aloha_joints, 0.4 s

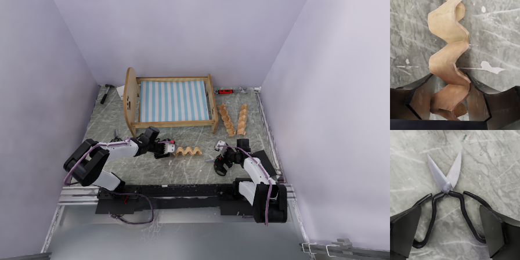R joints 0 57 18 -29 -38 -55, 172 -220 19, 30 63 -72, 90 -44 -2, 86. L joints -35 84 32 -2 29 48, 218 74 23, 14 -71 -69, -98 -1 -18, 42. Camera -193 -20 974, 51 -5 -86, 0 -100 6
[-0.616, 1.460, 0.556, -0.033, 0.510, 0.846, 0.49, 0.004, 0.987, 0.320, -0.509, -0.669, -0.956, 0.99]

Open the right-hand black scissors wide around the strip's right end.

[-0.619, 1.464, 0.562, -0.055, 0.493, 0.843, 0.46, 0.079, 0.973, 0.309, -0.435, -0.628, -0.845, 1.00]
